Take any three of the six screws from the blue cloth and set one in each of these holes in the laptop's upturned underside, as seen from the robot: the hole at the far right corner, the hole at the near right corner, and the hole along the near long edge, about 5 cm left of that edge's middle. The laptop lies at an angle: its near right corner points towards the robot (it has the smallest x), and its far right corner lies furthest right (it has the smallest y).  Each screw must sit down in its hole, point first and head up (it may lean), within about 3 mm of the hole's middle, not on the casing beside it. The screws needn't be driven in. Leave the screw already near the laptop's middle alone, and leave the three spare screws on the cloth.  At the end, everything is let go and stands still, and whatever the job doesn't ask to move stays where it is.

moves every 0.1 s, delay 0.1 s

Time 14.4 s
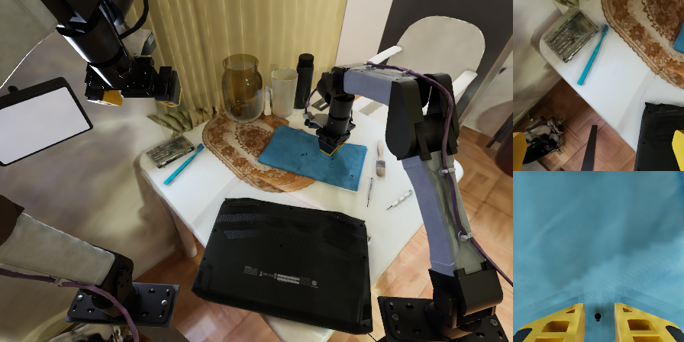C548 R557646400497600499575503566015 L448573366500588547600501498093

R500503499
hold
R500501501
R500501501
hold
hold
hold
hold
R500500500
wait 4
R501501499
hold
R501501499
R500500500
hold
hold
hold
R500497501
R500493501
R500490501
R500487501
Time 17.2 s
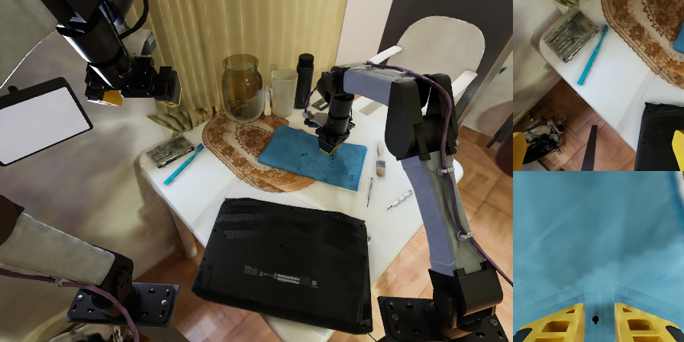C548 R556646401497600500575502566015 L448573366500588547600501498093

R501492496
R501492496
R501493497
R501494498
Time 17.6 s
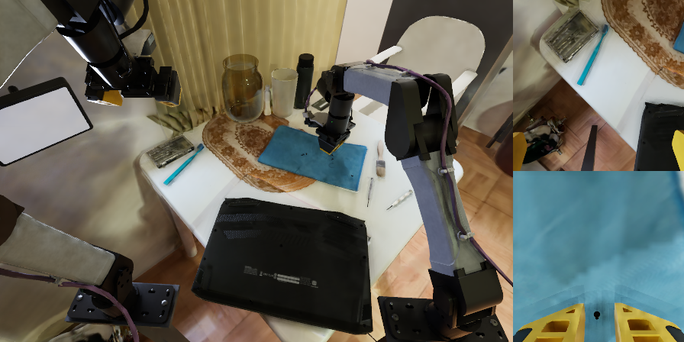C548 R557645401497600498575503566015 L448573366500588547600501498093

R500496499
R500497500
hold
R500498501
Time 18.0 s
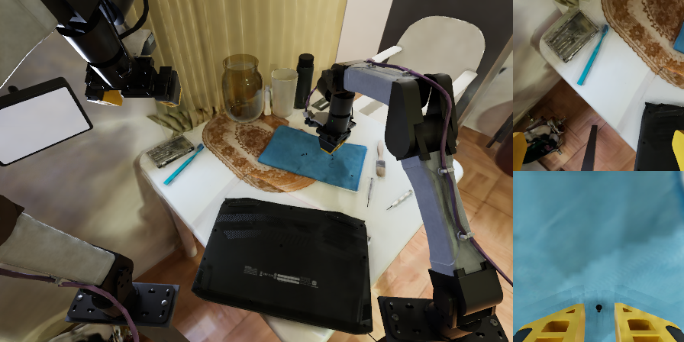C548 R557644400498600497575504566015 L448573366500588547600501498093

R500498501
R500498501
R500498501
hold
R500498501
R500498501
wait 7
R500500500
R500501500
R501502500
R501502499
R501503499
R501502500
R501501501
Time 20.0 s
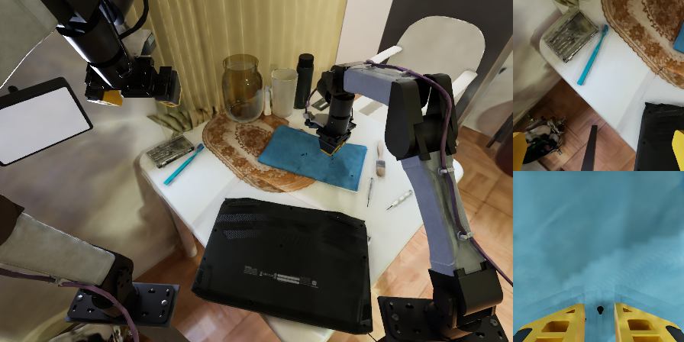C548 R557645400498600497575504566015 L448573366500588547600501498093

hold
R501501501
hold
R500501501
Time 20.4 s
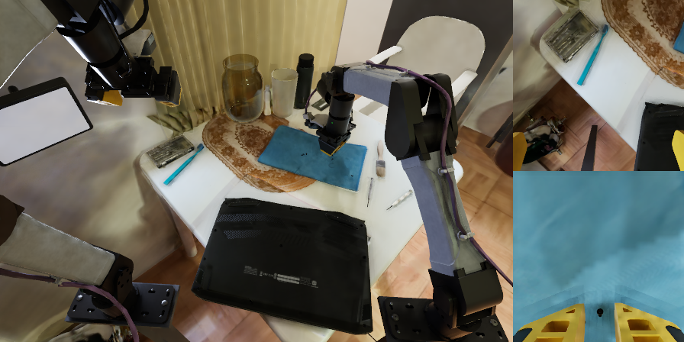C548 R557646400498600497575504566015 L448573366500588547600501498093

hold
hold
hold
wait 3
R500498501
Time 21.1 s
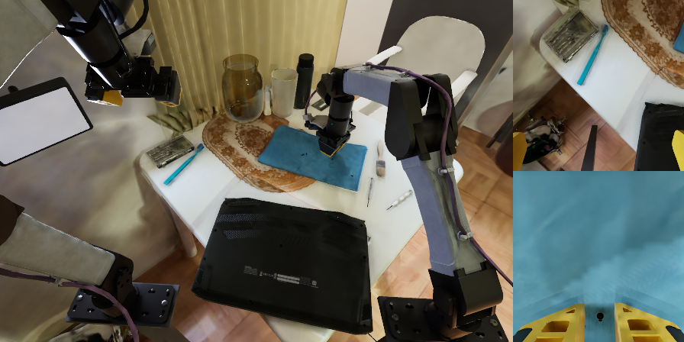C548 R557647400498600497575504566015 L448573366500588547600501498093

R500497501
R500497500
R500497500
R500497500
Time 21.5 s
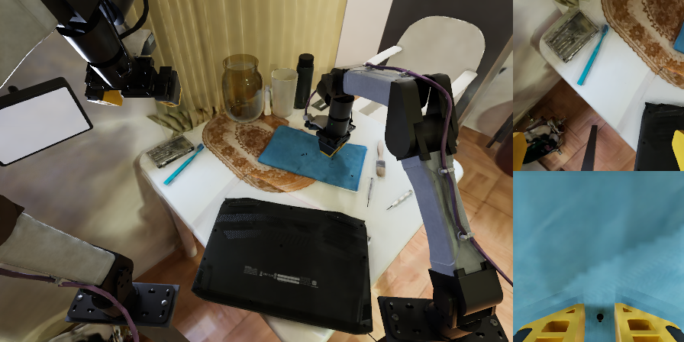C548 R557647400498600497575504566015 L448573366500588547600501498093

R500498501
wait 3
R501499500
R502500499
R502500499
R502501499
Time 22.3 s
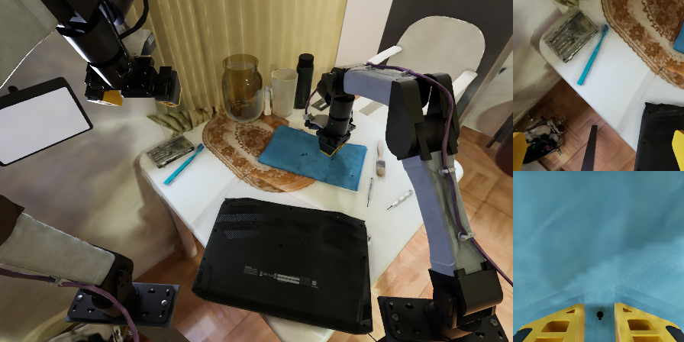C548 R557646400498600498575503566015 L448573366500588547600501498093

hold
R501502499
R501502499
R501501499
